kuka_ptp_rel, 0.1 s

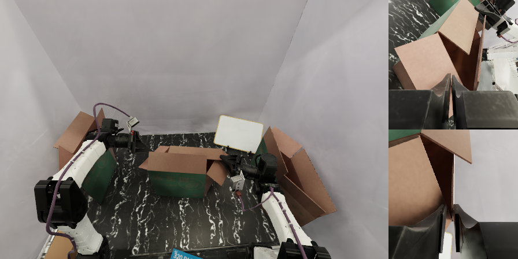R joints -5 70 42 13 -76 -89, 331 -179 273, 32 95 -8, 26 -1 97, 14. L joints 1 102 91 -43 77 5, 368 148 280, 15 -97 -19, -64 -24 73, 0. Camera -78 -56 867, 71 0 -71, 2 -100 1

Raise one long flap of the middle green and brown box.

R: PTP_REL {A1 -0.06, A2 0.15, A3 0.26, A4 -0.34, A5 -0.20, A6 -0.23}
R: GRIP(1.1)
L: PTP_REL {A1 -0.70, A2 -1.37, A3 -2.44, A4 3.42, A5 -0.52, A6 -2.50}
